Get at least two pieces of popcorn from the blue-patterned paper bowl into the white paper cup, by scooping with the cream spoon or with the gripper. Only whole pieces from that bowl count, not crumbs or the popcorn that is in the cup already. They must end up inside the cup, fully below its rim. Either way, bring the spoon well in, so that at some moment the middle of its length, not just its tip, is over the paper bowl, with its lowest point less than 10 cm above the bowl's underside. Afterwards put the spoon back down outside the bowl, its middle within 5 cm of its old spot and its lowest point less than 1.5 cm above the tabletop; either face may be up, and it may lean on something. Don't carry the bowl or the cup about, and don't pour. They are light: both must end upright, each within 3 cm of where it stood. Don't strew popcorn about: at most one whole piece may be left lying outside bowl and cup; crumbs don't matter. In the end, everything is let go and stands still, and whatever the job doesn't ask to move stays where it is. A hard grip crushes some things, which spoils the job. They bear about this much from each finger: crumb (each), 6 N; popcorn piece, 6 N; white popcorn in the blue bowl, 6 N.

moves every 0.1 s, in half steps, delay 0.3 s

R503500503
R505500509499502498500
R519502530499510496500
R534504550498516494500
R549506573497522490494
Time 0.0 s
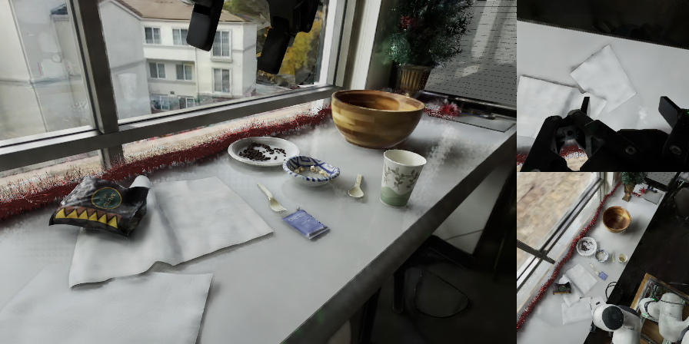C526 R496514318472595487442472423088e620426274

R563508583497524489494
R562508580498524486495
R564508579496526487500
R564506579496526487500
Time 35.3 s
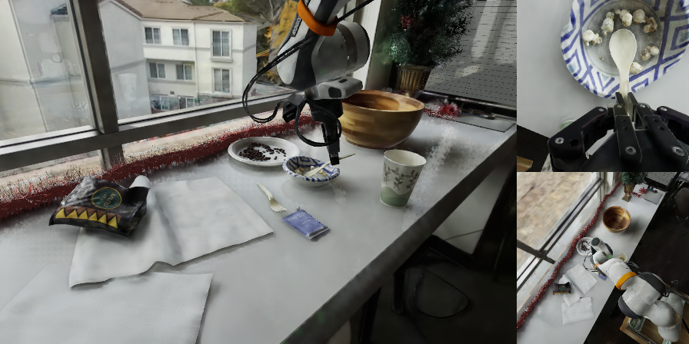C526 R554586431528596499509499600011e558456335

R487506500500500506490
R485506500500500506490
R485506498500500506490
R485506498500500506490
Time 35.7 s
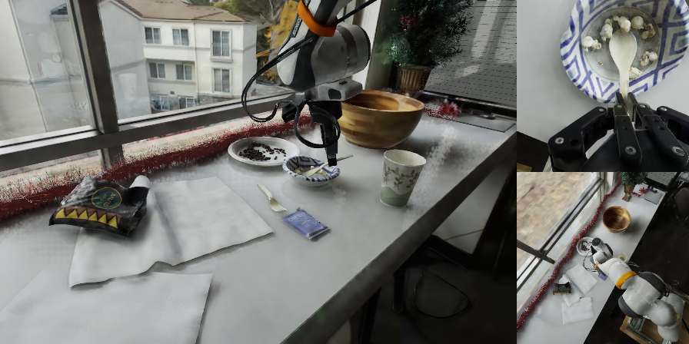C526 R553587432525597499509498600011e558456335

R485506498500500508490
R487506498500502508490
R491506498500502513490
R491506498500500515490
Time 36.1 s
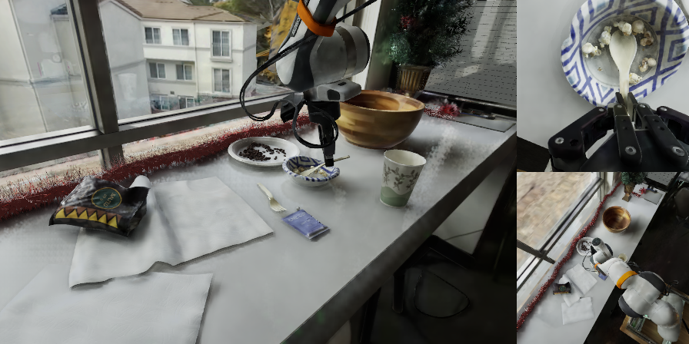C526 R551587432522598500509498600011e558456336

R493506498499500519490
R494506495500500521490
R494504495501500523490
R496502493501500523490
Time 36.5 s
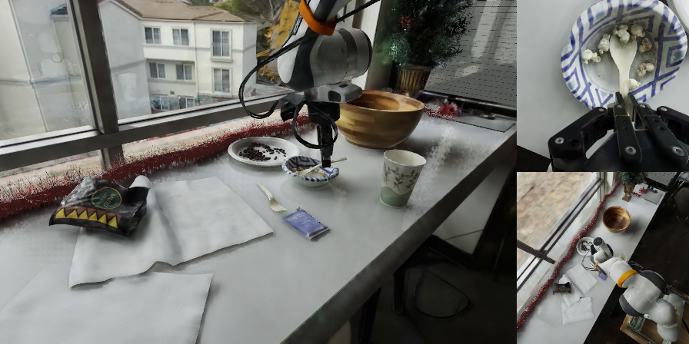C526 R549588432516599501509498600011e560456336

R494502494501500523490
R493502492501502523490
R491502492501502523490
R491502492500500521490
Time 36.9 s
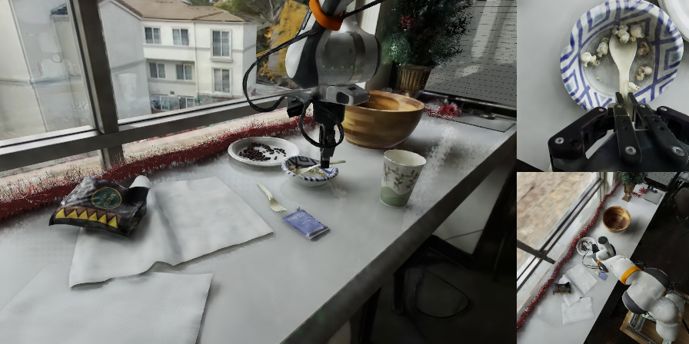C526 R548589433505600502509498600011e564454338

R491500492500500521490
R491500492499500519490
R494498494499500519490
R494498494499500519490
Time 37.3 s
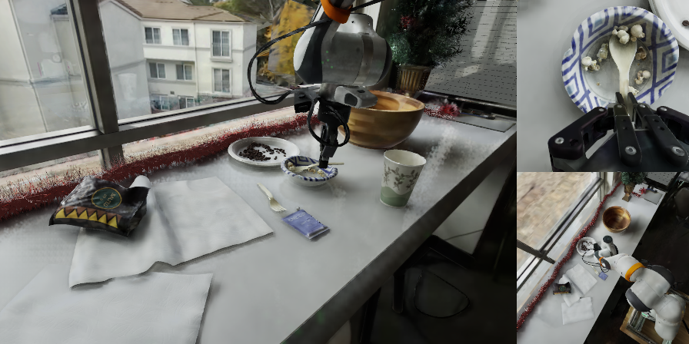C526 R547589433493600503510498600011e568452339

R498498492500500521490
R502496491500502521490
R505494490500502521490
R507492489498500521490
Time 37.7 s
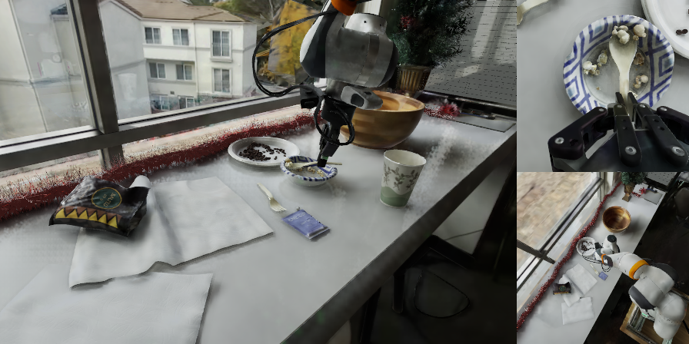C526 R546588433483599504509498600011e573451341

R507488489498500520490
R507486489498500520490
R504482486498500520490
R502480485498500520490
